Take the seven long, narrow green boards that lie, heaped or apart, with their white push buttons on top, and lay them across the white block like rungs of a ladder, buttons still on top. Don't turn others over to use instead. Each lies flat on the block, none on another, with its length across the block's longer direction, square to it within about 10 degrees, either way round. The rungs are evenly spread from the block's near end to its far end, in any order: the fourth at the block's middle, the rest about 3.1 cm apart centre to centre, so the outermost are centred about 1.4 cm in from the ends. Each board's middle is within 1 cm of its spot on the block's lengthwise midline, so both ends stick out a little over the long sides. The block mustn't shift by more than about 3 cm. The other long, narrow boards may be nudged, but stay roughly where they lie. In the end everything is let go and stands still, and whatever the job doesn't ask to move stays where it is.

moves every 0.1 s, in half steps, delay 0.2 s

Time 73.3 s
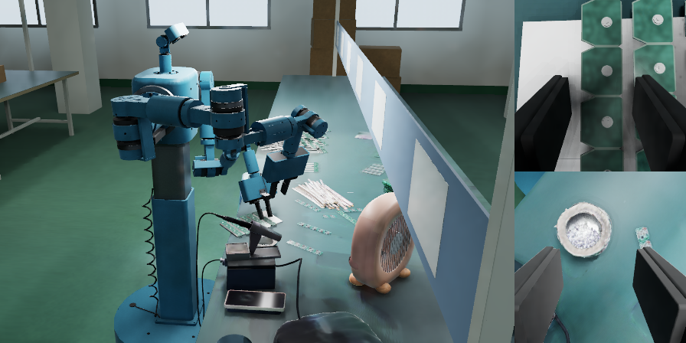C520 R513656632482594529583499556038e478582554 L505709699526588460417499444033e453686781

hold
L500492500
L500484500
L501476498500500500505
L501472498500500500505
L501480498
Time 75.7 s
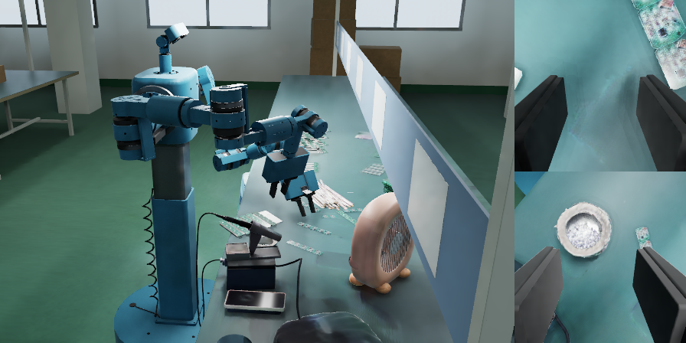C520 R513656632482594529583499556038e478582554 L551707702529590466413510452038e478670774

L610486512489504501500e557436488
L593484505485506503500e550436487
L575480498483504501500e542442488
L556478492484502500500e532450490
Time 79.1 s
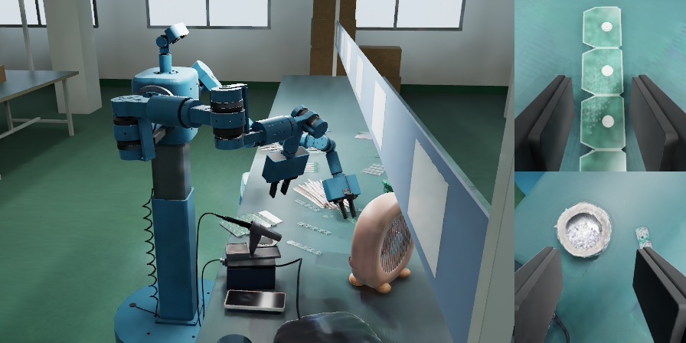C520 R513656632482594529583499556038e478582554 L589710703525581446409500459028e499645769

L500500500500500500491
L500500500500500500491
L500500500500500500495
L500500500500500500495
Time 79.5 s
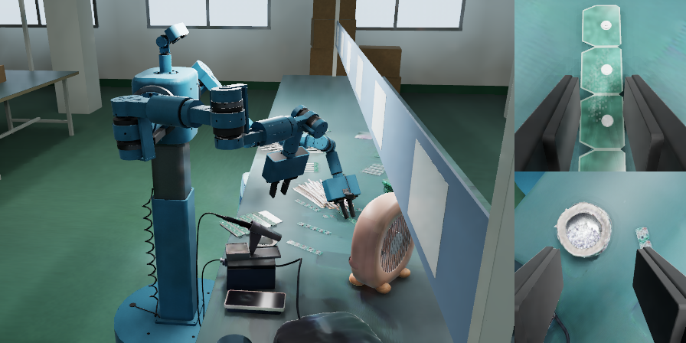C520 R513656632482594529583499556038e478582554 L589711703525581446409500459023e499645769

L500492500500500500495
L500484500500500500505
L500478500
L500474500e509506523
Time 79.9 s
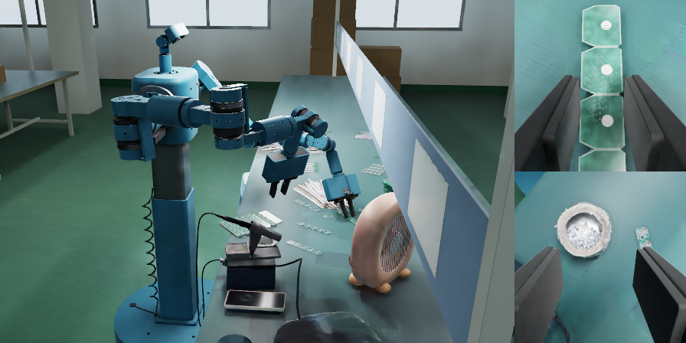C520 R513656632482594529583499556038e478582554 L589709703525581446409501459023e499645770

L500482500e511506530
L500486506
L502476501
L501482498
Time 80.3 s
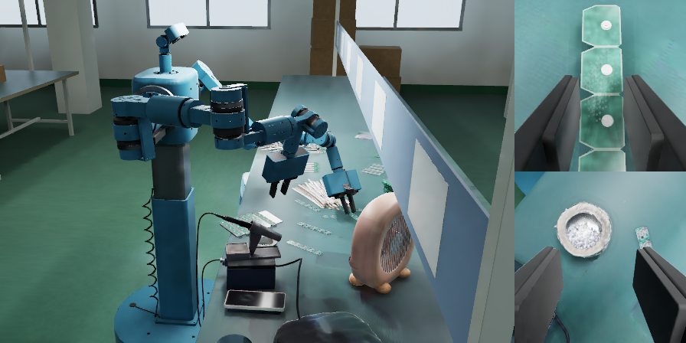C520 R513656632482594529583499556038e478582554 L589705703525581446409500458023e500645773

L500482500e512500526
L500474500e515496531
L500486506
L500494500
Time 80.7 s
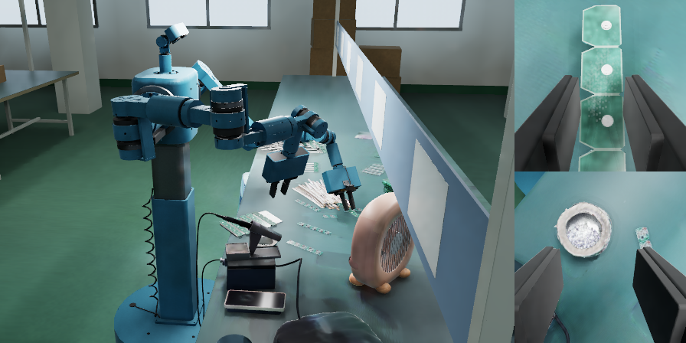C520 R513656632482594529583499556038e478582554 L588701703524581446409500458023e502645775

hold
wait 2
L499502502e499504502
L490506502503500500500e493512505
L478510505507500498500e486524507
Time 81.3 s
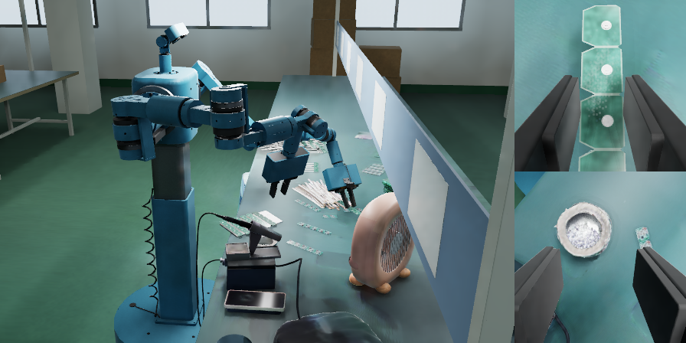C520 R513656632482594529583499556038e478582554 L589699703525581446409500458023e502646777

L464514506510500498500e478538510
L451516503511500496500e471546512
L438516500512498495500e464554514
L423518498511498496500e457558516
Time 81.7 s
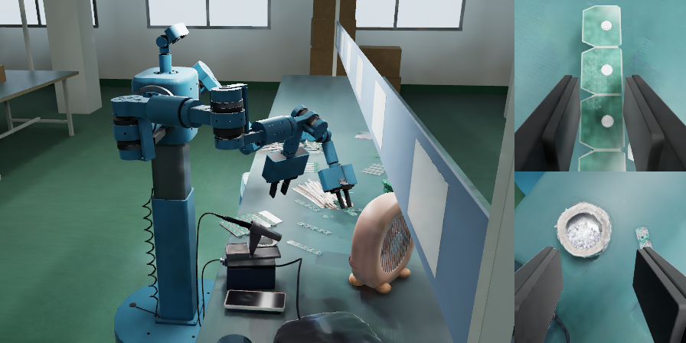C520 R513656632482594529583499556038e478582554 L583700703526583451409504458023e499651779

L409514497509498495500e452562517
L396508493507496495500e443564518
L384502489503496497500e441562518
L377496491498496496500e438560518
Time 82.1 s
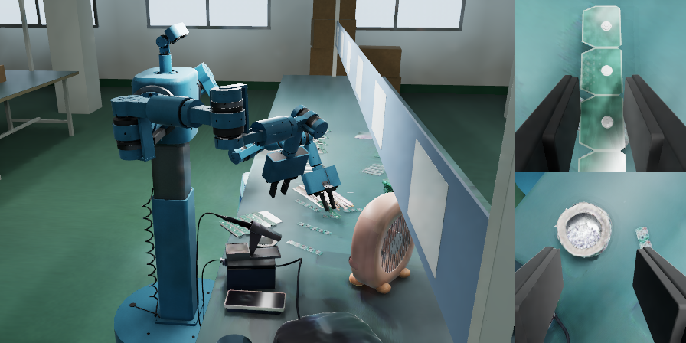C520 R513656632482594529583499556038e478582554 L566702703531585458411510456023e490663782

L373490493494494498500e432556519
L372486497492492501500e433550517
L378482499489492504500e436544517
L387480504488494505500e440538515
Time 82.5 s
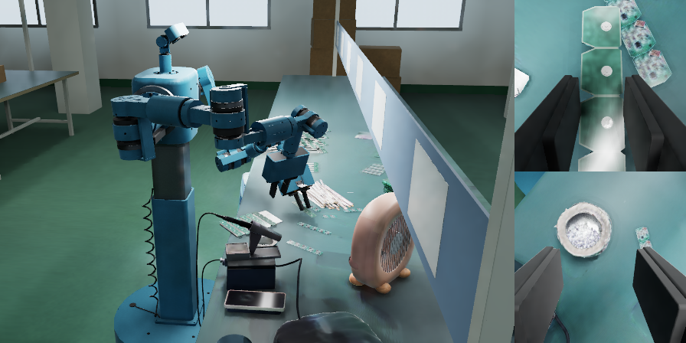C520 R513656632482594529583499556038e478582554 L541700702535584458414511451023e477675786

L403480507488494505500e446532512
L420482508489492507500e454524511
L441486508491494505500e467516509
L466492506495498503500e479510506
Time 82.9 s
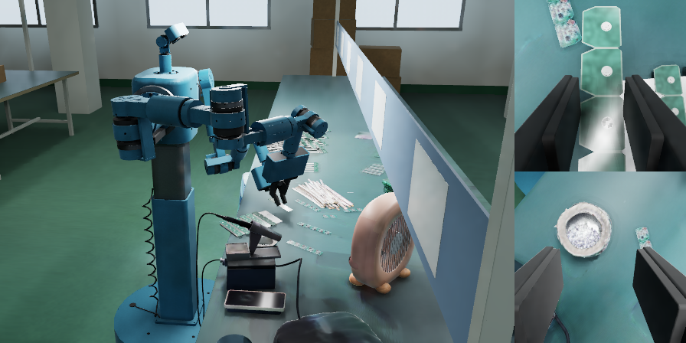C520 R513656632482594529583499556038e478582554 L519696703534581453416504445023e465682788

L486498501e492504501
hold
hold
hold
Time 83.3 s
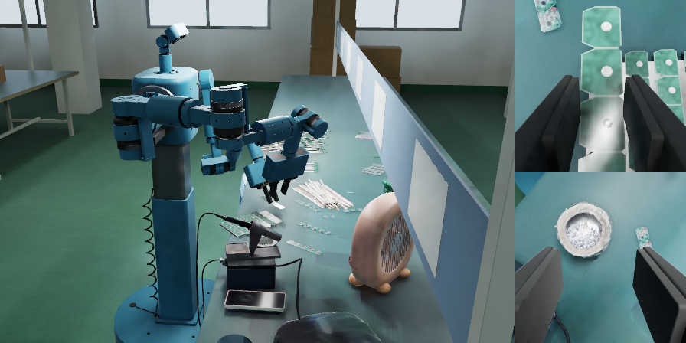C520 R513656632482594529583499556038e478582554 L513694704534580451417500444023e461684790

hold
L501528498e487508515
L501582498e462520539
L499596504e458522543
L496552507e478510523
L497512503
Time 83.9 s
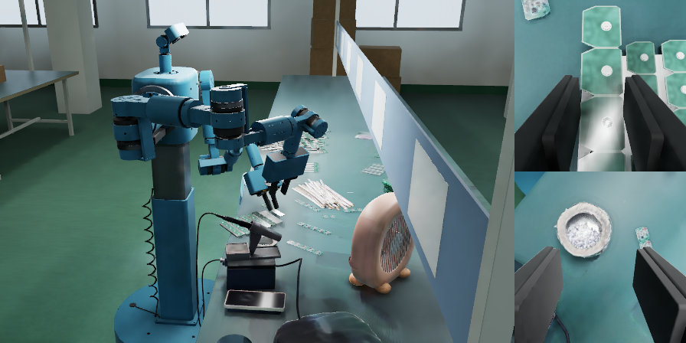C520 R513656632482594529583499556038e478582554 L512704703533580450417500444023e458686793

hold
hold
hold
L501500498500500500514
L501500498500500500510
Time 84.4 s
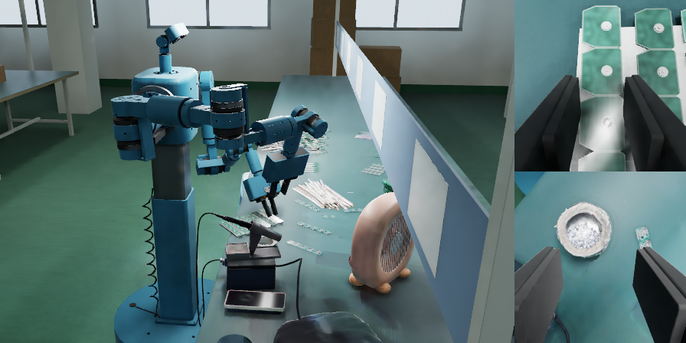C520 R513656632482594529583499556038e478582554 L512709704533581451417500444023e455687796

hold
hold
hold
hold
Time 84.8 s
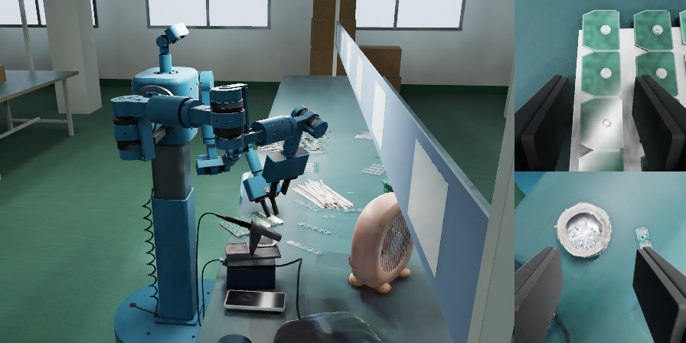C520 R513656632482594529583499556038e478582554 L512709703533581451417500444033e455687795

hold
L500492500
L500484500
L500480500500500500505e482502475
L500480500500500500505e476504469
L498482499
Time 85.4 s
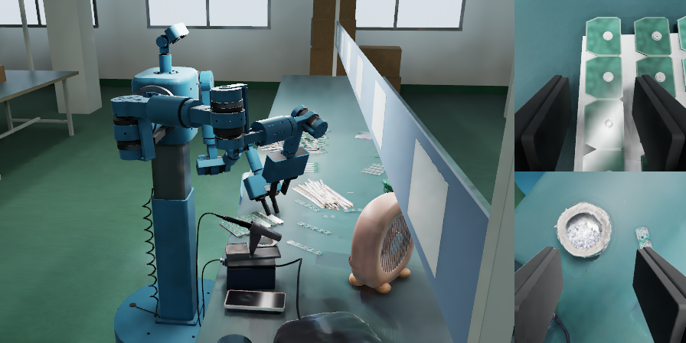C520 R513656632482594529583499556038e478582554 L512706703533581451417500444034e455687794

L501482498
L501488498
L500496500e492502494
Le491502495
